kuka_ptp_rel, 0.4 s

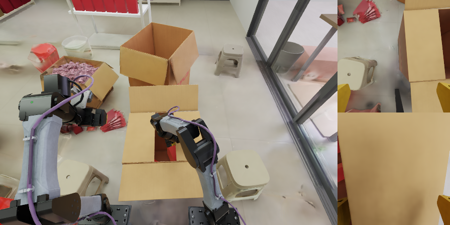R joints 34 121 84 -60 36 29, 354 -109 40, 24 -54 -80, 5 -82 57, 93. L joints 12 76 98 -82 7 10, 277 270 315, 50 -1 -87, 0 -100 1, 93. Camera -104 -51 815, 64 2 -77, 2 -100 -1

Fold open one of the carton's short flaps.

R: PTP_REL {A1 -1.57, A2 -1.46, A3 -1.10, A4 0.29, A5 0.18, A6 -1.56}
R: GRIP(93.0)
L: PTP_REL {A1 -12.09, A2 -0.58, A3 -8.54, A4 5.96, A5 -9.09, A6 -9.82}
